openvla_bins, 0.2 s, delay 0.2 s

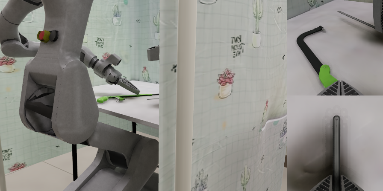R 109 -4 1193, 0 98 20, -31 -19 93, 10. L -33 -19 1347, 82 56 -12, -28 21 -93, 0. Camera 288, -1 -98 -21

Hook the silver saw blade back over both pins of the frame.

128 128 128 128 128 128 7 128 128 128 128 128 128 0
